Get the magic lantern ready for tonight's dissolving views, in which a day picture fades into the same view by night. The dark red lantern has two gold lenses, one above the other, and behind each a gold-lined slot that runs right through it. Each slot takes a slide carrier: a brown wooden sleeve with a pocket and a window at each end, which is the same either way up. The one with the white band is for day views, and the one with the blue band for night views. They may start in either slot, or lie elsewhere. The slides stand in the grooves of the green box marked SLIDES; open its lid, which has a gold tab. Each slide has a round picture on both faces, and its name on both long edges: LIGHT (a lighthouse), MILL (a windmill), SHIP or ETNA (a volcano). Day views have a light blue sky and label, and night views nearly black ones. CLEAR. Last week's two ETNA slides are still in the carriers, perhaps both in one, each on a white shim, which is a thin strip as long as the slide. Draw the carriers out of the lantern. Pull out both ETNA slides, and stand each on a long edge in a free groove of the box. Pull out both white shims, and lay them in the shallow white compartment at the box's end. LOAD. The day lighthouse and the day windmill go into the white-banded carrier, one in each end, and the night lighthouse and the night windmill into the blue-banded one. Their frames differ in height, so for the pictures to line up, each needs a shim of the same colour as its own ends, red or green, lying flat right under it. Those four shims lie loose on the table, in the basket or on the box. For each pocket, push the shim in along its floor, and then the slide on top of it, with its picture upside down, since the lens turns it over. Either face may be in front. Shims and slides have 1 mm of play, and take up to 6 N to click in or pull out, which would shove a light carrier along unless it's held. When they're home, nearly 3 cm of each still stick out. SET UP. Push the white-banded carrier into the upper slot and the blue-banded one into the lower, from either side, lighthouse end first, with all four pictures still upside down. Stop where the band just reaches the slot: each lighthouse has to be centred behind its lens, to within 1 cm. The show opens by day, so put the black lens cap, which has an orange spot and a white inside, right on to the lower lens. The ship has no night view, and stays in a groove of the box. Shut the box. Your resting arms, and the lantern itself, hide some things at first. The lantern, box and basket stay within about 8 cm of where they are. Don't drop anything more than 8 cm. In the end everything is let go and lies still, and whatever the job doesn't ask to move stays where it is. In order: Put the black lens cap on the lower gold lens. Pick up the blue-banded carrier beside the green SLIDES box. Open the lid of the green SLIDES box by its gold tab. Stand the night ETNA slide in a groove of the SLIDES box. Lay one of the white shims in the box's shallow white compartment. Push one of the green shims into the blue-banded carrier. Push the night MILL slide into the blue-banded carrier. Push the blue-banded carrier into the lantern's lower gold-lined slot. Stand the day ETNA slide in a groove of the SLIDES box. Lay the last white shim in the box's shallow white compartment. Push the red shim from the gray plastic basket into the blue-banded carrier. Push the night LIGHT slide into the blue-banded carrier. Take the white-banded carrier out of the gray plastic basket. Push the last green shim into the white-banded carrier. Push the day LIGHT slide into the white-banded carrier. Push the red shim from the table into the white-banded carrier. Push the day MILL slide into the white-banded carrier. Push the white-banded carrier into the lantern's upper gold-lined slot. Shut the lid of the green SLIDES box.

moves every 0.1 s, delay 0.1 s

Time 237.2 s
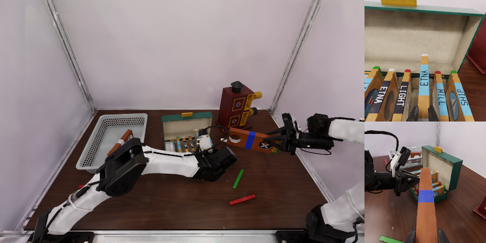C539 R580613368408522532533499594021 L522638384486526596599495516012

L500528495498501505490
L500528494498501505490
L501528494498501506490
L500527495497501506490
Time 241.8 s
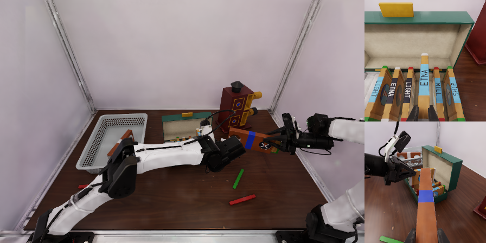C539 R580613368408522532533499594021 L522629379486543589599501514012

hold
hold
hold
hold
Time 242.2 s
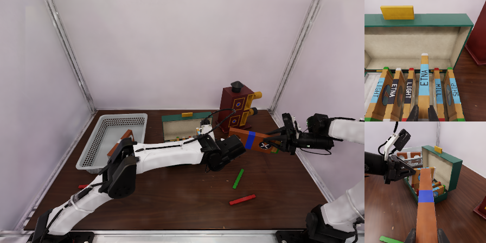C539 R580613368408522532533499594021 L522629379486543589599502514012

hold
L501504501
L501506503501500499490
L501506503
L501509504
L499512505
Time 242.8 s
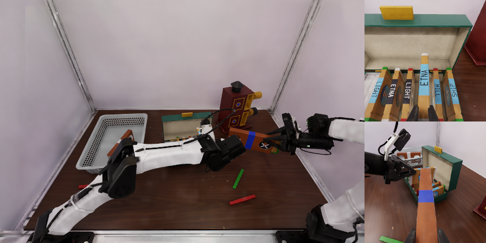C539 R580613368408522532533499594021 L523629379487542590599500514012

L498512505
L497513506
L497512507
L497510507
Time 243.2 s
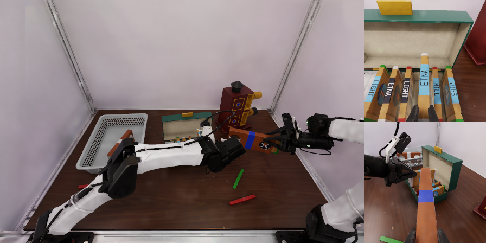C539 R580613368408522532533499594021 L523631379487542590599500515012

L496511507499500502490
L495512507
L495512506499500503490
L496512505498500503490
